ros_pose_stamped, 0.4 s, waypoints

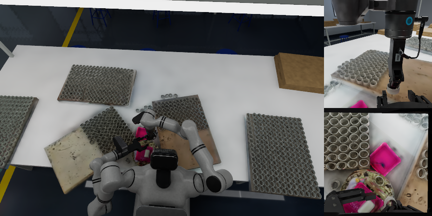R 291 95 166, 0 0 -100, 64 -77 0, 4. L 254 141 190, 57 -68 -46, -77 -64 0, 51. Camera -111 2 1315, 49 3 -87, 6 -100 0
right_pose: {position: {x: 0.2914, y: 0.0953, z: 0.1656}, orientation: {x: 0.940, y: 0.340, z: 0.000, w: 0.001}}
right_gripper: {position: 0.0039}
left_pose: {position: {x: 0.2537, y: 0.1411, z: 0.1901}, orientation: {x: 0.774, y: -0.360, z: 0.472, w: 0.220}}
left_gripper: {position: 0.0507}

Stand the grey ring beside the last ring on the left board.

right_pose: {position: {x: 0.2915, y: 0.0954, z: 0.1655}, orientation: {x: 0.940, y: 0.340, z: 0.000, w: 0.000}}
right_gripper: {position: 0.0000}
left_pose: {position: {x: 0.2813, y: 0.1078, z: 0.1754}, orientation: {x: 0.774, y: -0.360, z: 0.472, w: 0.220}}
left_gripper: {position: 0.0449}
